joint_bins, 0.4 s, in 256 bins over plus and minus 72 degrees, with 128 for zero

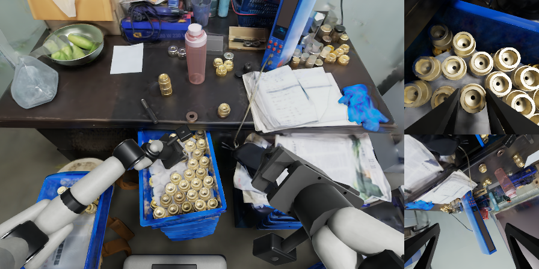R joints 45 68 126 -142 27 -40 -88, 275 -263 287, 77 -2 -63, 33 86 38, 89. L joints -22 19 -41 -103 8 57 -28, 487 -59 -87, 28 -55 -79, -88 -48 2, 34. Camera 139 -118 619, 52 -1 -86, -1 -100 1

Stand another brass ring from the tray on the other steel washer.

128 128 128 128 128 128 128 253 117 126 139 115 138 154 128 51
